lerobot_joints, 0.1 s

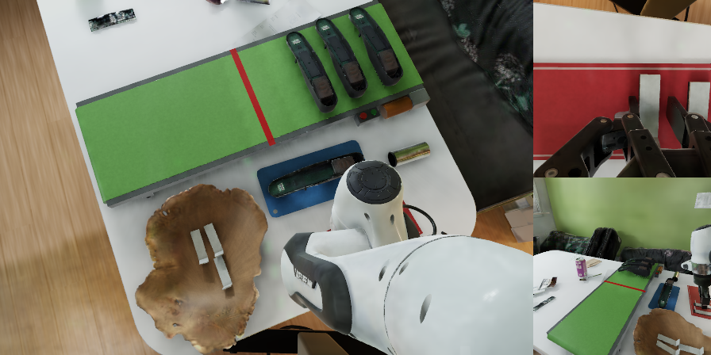R joints 14 17 -9 -151 -3 159 -22, 361 6 17, -19 -10 -98, -49 87 0, 33. Camera 298 178 854, 24 0 -97, 5 -100 1
{"j1.pos": 13.6, "j2.pos": 17.3, "j3.pos": -9.2, "j4.pos": -151.4, "j5.pos": -3.4, "j6.pos": 158.8, "j7.pos": -22.2, "grip.pos": 37}

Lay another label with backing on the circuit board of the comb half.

{"j1.pos": 13.1, "j2.pos": 19.3, "j3.pos": -8.7, "j4.pos": -150.9, "j5.pos": -2.9, "j6.pos": 161.1, "j7.pos": -22.8, "grip.pos": 38}
